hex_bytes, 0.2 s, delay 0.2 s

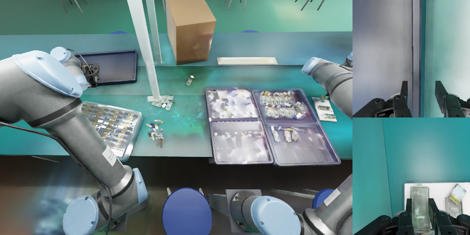R 902 713 494, 39 92 -5, -14 0 -99, 23. L -527 722 628, -2 95 32, 9 32 -94, 38. Camera 766, -1 89 45, 100 1 0

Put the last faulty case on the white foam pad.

7E9801846800800800FF78007FF84B800800800907
